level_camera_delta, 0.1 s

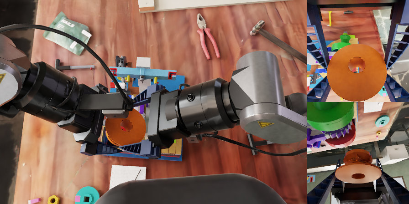R -57 518 149, -79 62 0, -8 -11 -99, 92. L -77 547 146, 60 79 -12, -8 -9 -99, 88. Camera 775, 0 93 37, 100 0 0

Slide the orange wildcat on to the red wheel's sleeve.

R500497501497501503483 L497496501496500494501
